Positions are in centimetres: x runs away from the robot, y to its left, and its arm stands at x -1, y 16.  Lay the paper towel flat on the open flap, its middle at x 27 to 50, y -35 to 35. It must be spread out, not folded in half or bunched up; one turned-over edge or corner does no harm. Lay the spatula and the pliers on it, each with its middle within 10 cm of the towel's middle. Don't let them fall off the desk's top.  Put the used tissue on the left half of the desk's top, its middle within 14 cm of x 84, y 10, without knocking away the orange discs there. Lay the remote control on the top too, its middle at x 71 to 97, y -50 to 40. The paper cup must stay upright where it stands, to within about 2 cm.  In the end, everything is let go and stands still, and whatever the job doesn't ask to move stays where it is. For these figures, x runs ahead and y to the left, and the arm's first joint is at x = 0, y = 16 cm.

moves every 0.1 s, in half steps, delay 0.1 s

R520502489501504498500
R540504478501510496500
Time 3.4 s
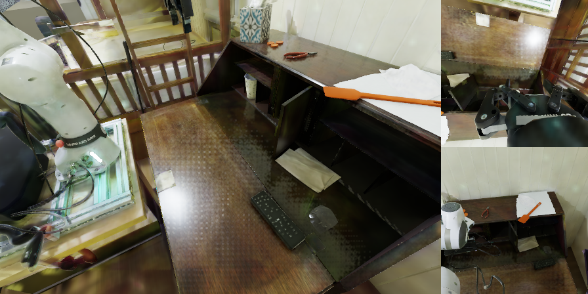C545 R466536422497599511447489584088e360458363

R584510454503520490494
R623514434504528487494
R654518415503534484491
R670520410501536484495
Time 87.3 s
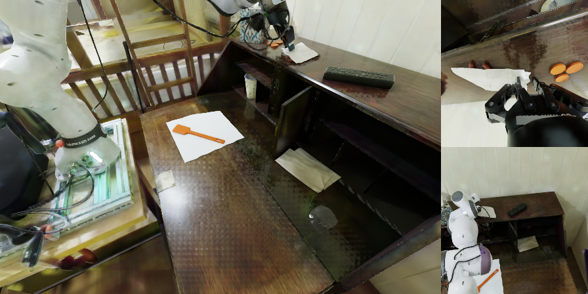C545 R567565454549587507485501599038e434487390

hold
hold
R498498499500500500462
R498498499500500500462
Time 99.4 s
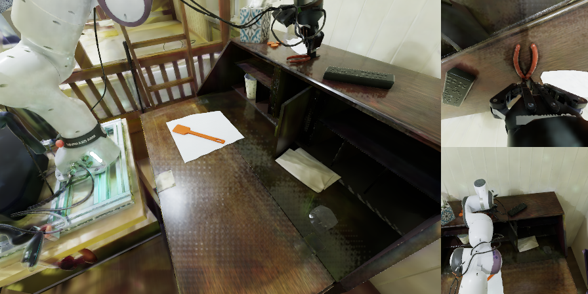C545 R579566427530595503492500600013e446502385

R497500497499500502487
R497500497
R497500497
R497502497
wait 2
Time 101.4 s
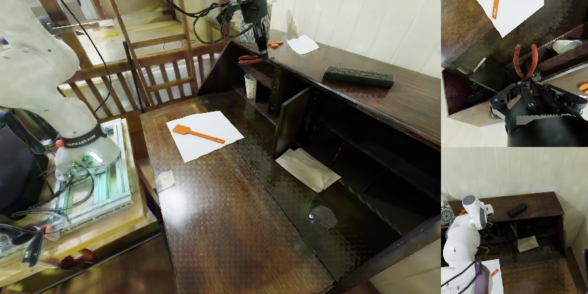C545 R530565415527596496513501599013e407464378

R366632496501516490490
R385616502499514487490
R393614511501514488490
R397616518503512488490
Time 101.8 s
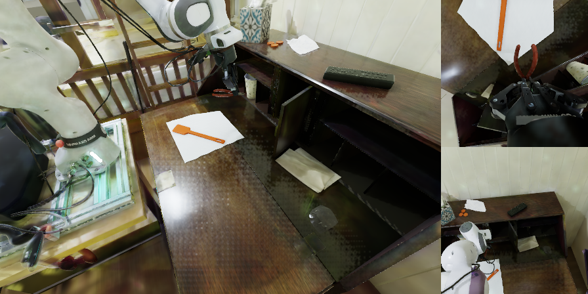C545 R504594411524596490525503597013e403462378

R399618525505512489490
R416610532507508492490
R433604537508506494490
R461588541510502495490
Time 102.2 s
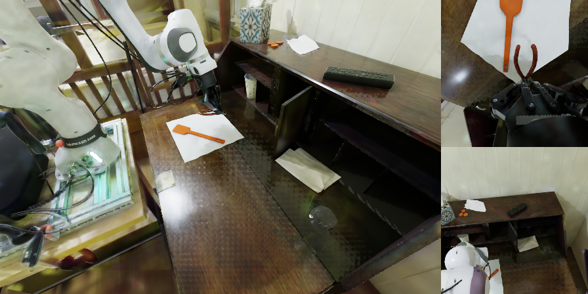C545 R487611408526595485534505594013e406464378

R481578543510500495490
R498568543511496497490
R510562545511494497490
R520550547511492497490e557538525
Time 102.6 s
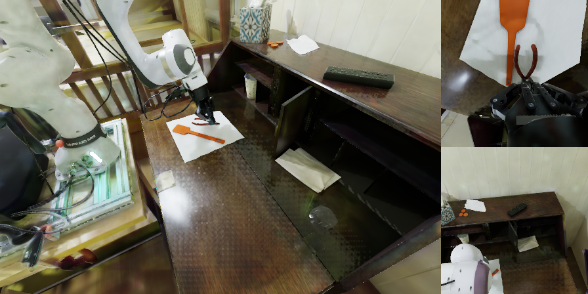C545 R481622407527595485537505593013e413467380

R522542548509492496490e551534525
R522538548509492498490
R519534549509490498490
R518526547509490498490
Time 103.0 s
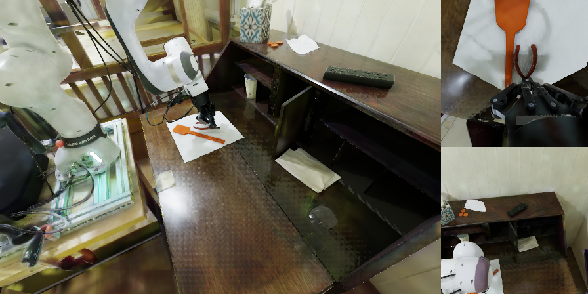C545 R482626408527595485538505593013e417470382

R516518544509490498490
R516512544511490499490
R516508544511490499490
R514508544509490496490
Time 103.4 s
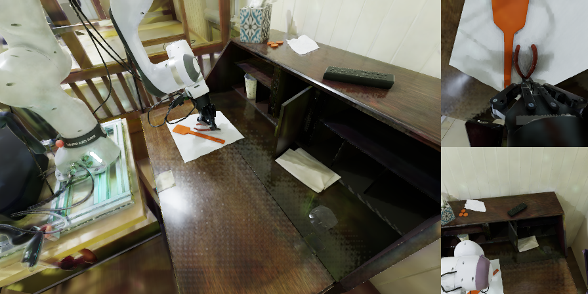C545 R482628408527595485538504593013e419471382

R513508541509490498490
R511508534507492498490
R508508523504496499490
R504506514
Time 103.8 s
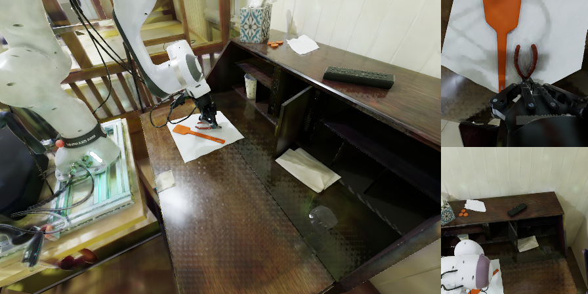C545 R484629413528595489534501594013e421472383

R503502505
hold
R499496498
R499496498
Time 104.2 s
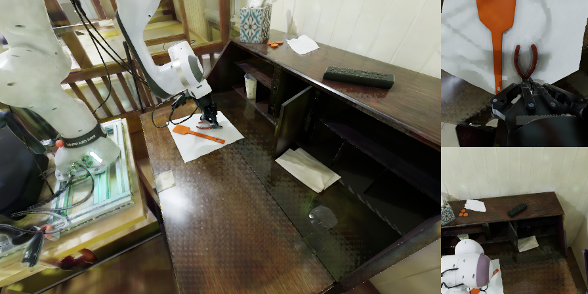C545 R484629414528595489534500594013e422473383

R499496498
R499496498
R499496498
R499496498
R499496498
R499496498
R499496498500500500518
R499496498500500500518
R499496498500500500518
R496496499500500500509
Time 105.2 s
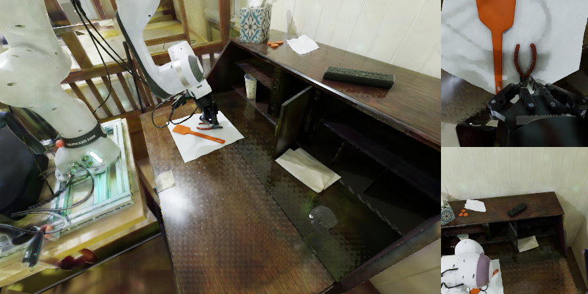C545 R485629413528595489534500594031e422473383

R496498499
R494500498
R496500499
hold
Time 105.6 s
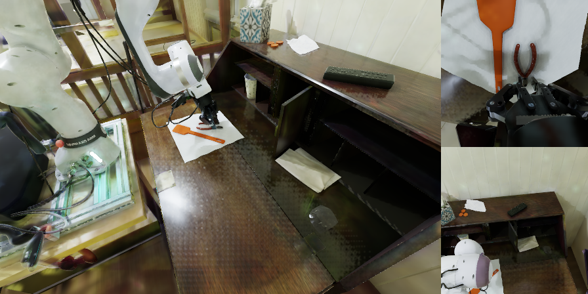C545 R484629413528595489534500594031e421473383

hold
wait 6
R500470500
R500438500
R492386514500498500511
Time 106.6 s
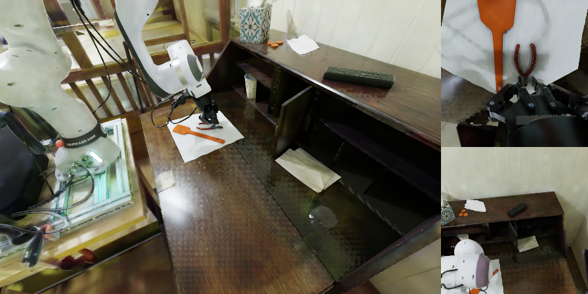C545 R485627414528595490535500594031e417471383

R483346524500498500511
R466324540496496499528
R451316548492496500519
R441328552490496499534
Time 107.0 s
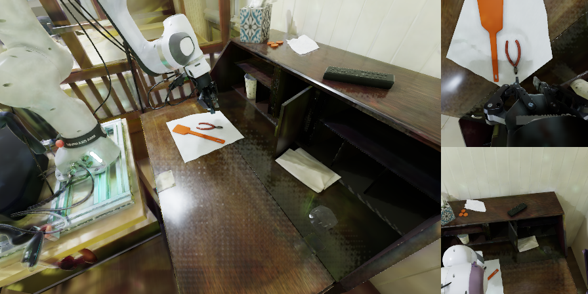C545 R485608420528596493535496593050e403463381

R439340553491496502525
R445374545491496502524
R455400535493496502514
R469444520494498505506
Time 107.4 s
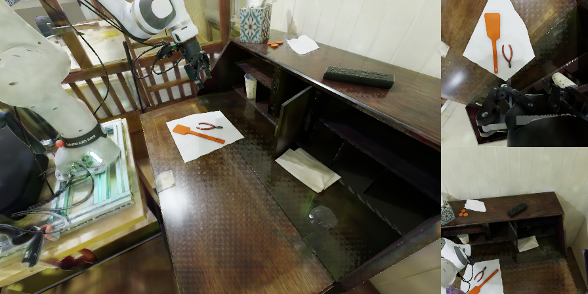C545 R478582430530595491535498594088e379457380

R479476508496498505500
R487496502496498507500
R489506501496498507500
R489506501496498507500
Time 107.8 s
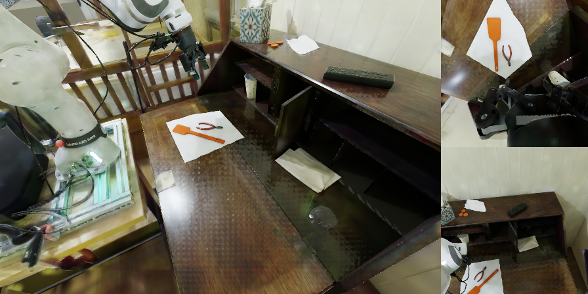C545 R477578431531595491534498594088e373457378

R491504504496498507500
R492504506498498506500
R496500507
R500500508
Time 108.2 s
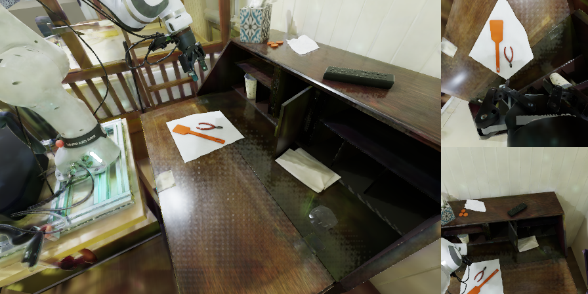C545 R475579430529595490534500594088e373457378

R503498505
R505500504
R503500503
R503502503
